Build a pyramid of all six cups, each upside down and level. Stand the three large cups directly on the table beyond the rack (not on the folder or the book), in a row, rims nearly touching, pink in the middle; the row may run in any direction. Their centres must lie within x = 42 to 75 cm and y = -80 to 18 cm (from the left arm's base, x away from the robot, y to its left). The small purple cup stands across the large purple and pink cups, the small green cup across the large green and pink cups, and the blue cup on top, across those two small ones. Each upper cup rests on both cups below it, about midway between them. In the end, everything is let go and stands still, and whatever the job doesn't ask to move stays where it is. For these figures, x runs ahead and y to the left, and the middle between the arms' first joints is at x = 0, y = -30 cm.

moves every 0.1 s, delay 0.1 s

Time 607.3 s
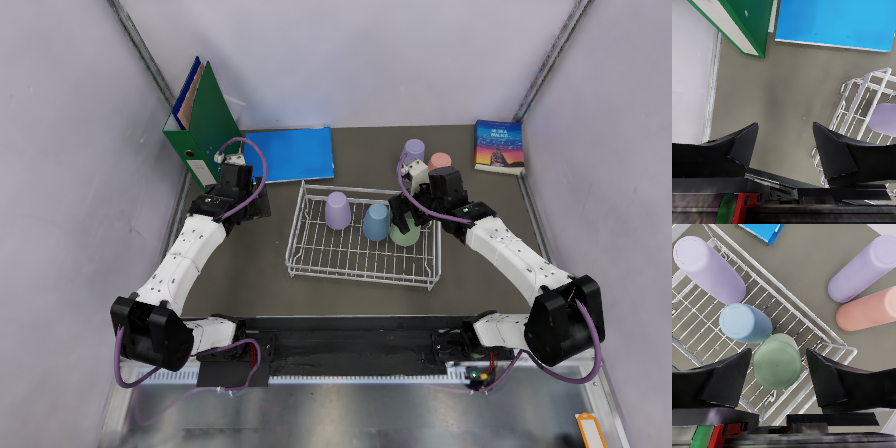C560 R538699371455564562581500559086 L431692371479573565597506525086

hold
hold
R499501500500499499460
R500501500500500499460
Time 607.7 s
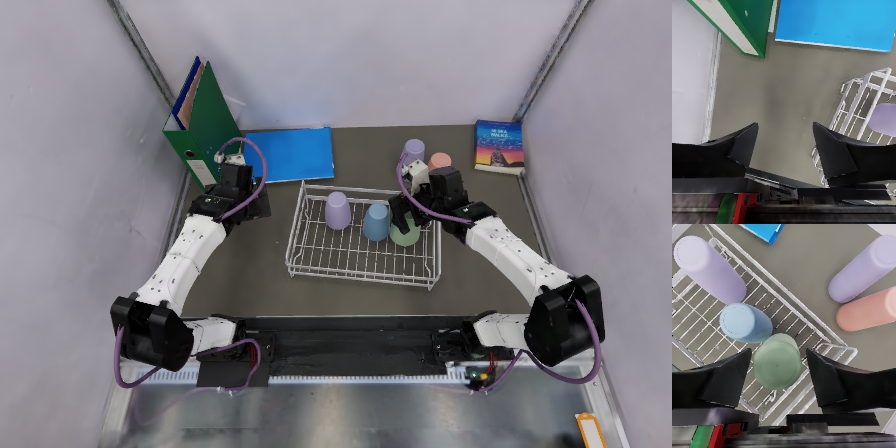C560 R538699371455564562581500559081 L431692371479573565597506525086

R500501500500500499465
R500501500499500500473
R500501500499500500473
R500501500499500500473
